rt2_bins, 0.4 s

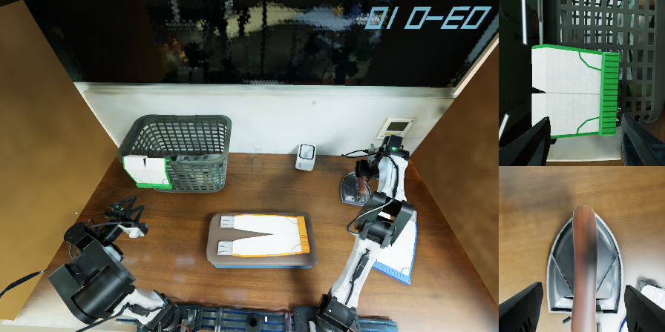R 501 -500 138, 42 -10 -90, -21 -98 1, 69. L 323 401 200, 92 -40 -3, -4 -1 -100, 58. Camera -63 -19 862, 65 2 -76, 1 -100 -2

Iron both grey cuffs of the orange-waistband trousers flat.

0 135 126 107 129 129 128 87 128 128 128 128 128 128 115
